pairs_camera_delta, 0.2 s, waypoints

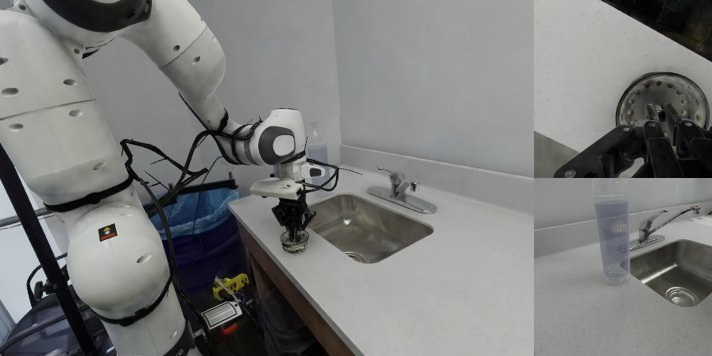R 78 165 721, 9 97 22, -78 -7 62, 13. Camera 430, -17 -93 -32

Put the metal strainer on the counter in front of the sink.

grip=+22
